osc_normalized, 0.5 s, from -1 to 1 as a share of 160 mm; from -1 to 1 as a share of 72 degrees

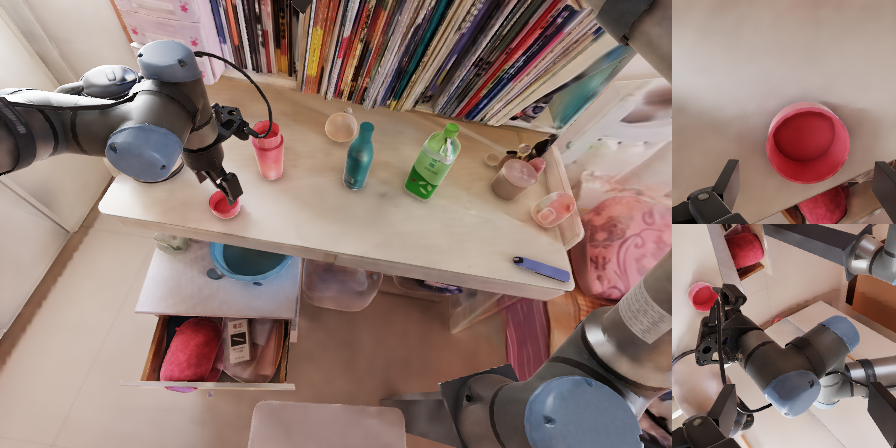R 556 -104 454, -29 64 -71, -72 34 61, 86. L 561 66 70, 0 0 -100, -77 -64 0, 88. Camera 114 -38 655, 47 -20 -86, -24 -97 10

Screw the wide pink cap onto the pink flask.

[0.000, 0.000, 0.000, 0.000, 0.000, 0.000, -0.97, 0.003, -0.021, -0.215, 0.000, 0.000, 0.000, -0.99]
